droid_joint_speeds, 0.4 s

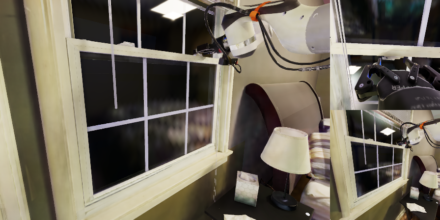R joints 15 21 -40 -70 73 154 -64, 810 -204 818, 99 2 -17, -2 100 -4, 88. Camera 219 536 692, 74 -64 -20, -65 -76 1

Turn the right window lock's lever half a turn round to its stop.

[-0.06, 0.12, 0.00, 0.14, 0.02, -0.04, 0.06, 0.01]
